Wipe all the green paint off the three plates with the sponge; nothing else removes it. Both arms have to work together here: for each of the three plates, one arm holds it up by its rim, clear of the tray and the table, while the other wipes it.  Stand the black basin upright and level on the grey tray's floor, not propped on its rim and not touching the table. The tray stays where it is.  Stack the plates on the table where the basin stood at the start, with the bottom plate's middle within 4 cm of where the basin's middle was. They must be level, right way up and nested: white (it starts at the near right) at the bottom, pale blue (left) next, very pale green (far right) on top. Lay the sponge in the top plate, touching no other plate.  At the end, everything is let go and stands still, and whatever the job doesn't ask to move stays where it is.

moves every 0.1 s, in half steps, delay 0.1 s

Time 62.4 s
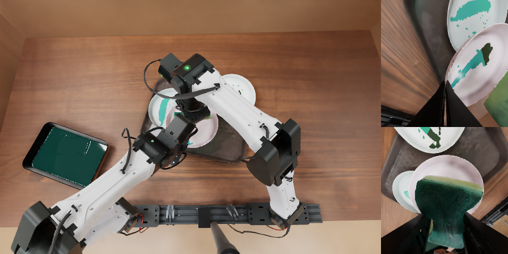C572 R502659312501600497547497412047 L492674293517594531544465582003

R500500500
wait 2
R508520490495500496506
R516538483492500494500
R518558482489500495500
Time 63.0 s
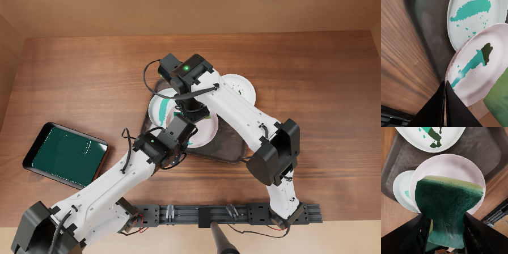C572 R501660312501600498547497412047 L492674293517594531544465582003

R518564482490500498500
R511552489493500501500
R510542491495500502500
R507530494
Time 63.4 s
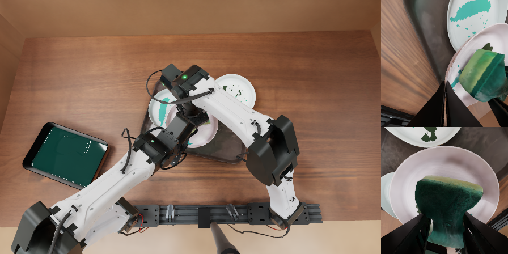C572 R502671311502600495547495412047 L492674293517594531544465582003

R507528492497498503500
R510518496497490503500
R517512496498480504500
R513506505499472502500 L503496503
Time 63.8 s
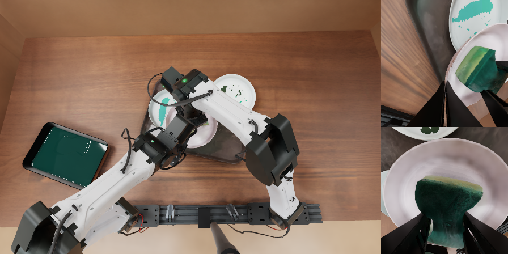C572 R500674312499600496548497412047 L491674292517594530544465583003

R509504510499468502500 L505494504
R499502513499466502500 L505494504
R488502513500464500500 L505494504
R491504501498464499500 L505494504
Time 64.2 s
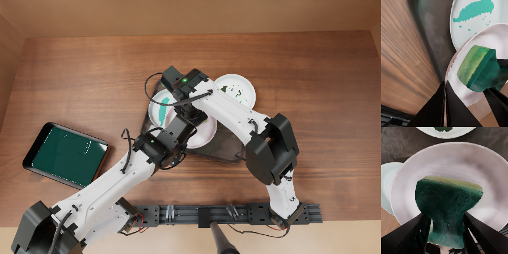C572 R499674314498600498560499420047 L491674292517594530544466583003

R499506487496464498500 L505494504
R514504476495462496500 L505494504
R522504468495462496500 L505494504
R532504464495460496500 L505494504
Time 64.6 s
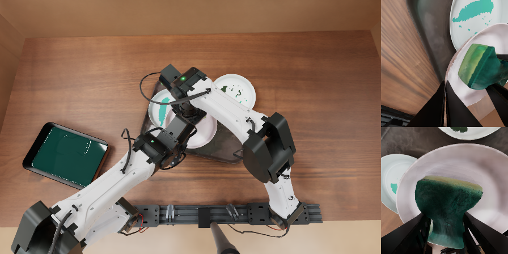C572 R499675314498600498570500429047 L491674292517594530544466583003

R539502464494458498500 L501494507
R537502472494458498500 L499492508
R537502485496458498500 L499492508
R527502498498460499500 L499494508
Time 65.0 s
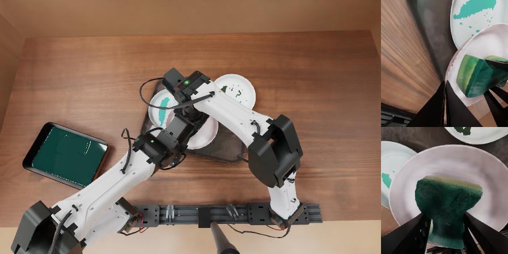C572 R501675312498600498582500442047 L492674291518594529545466583003

R519502506498460499500 L498494510
R508502512498462499500 L499494508
R497502518498462499500 L500494506
R491508511496462498500
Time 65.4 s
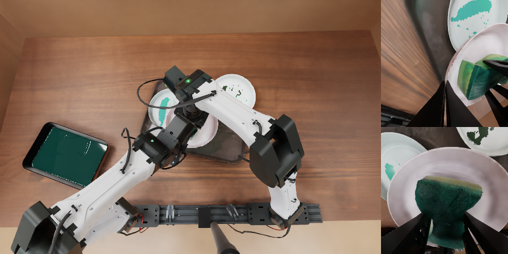C572 R501673313497600499590502457047 L491673293517594531544465582003

R488514502495462496500 L502504494
R494516489495462496500 L505504493
R499516482493462495500 L506504492495502496498
R510516471493460495500 L506504492497502497498
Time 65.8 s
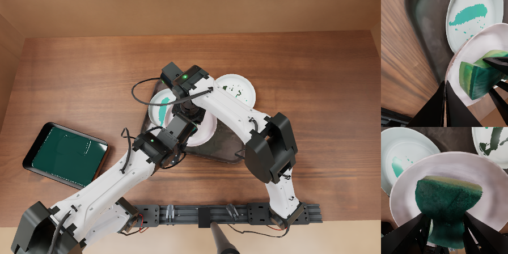C572 R499673315497600499596502471047 L491673294516593532544464582003

R517516464493460495500 L505504493
R524516467493458495500 L502504494
R529512471493458495500 L498504499
R521510480495456496500 L493504501
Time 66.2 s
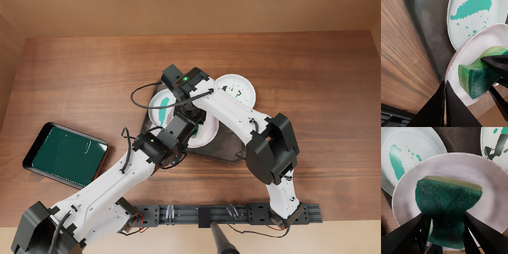C572 R500674314498600499599502486047 L492673292519594530544465583003

R513510488496458498500 L492504503
R508482497500468500500 L490504503
R501456503501478503500 L490504503
R509430495498484499500 L491504501
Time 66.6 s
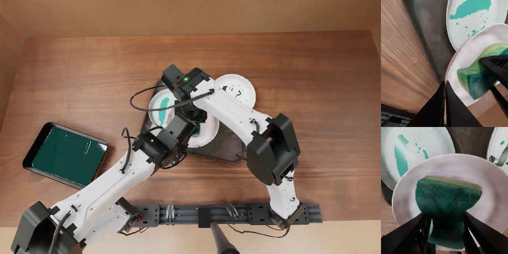C572 R500672314498600499600502501047 L493673293519593532544463582003

R515420489494490498500 L493508491
R512446492496492498500 L497510486492502499498
R504474500 L500510485492502499498
R504494500 L500510485492502499498
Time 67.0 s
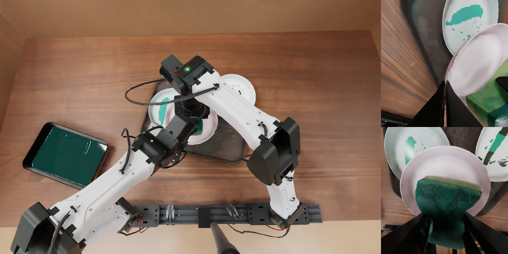C572 R502662312499600497600501505047 L492672295517592535543462582003

R505498498 L502508486492502499498
R504498500 L502508490494502498498
R504498500 L503506493
R504498500 L502504496
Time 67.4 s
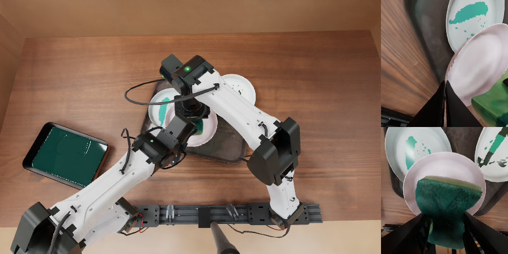C572 R502662312500600497600501506047 L491673293517593532544464582003

hold
L503498503
L501498503
hold
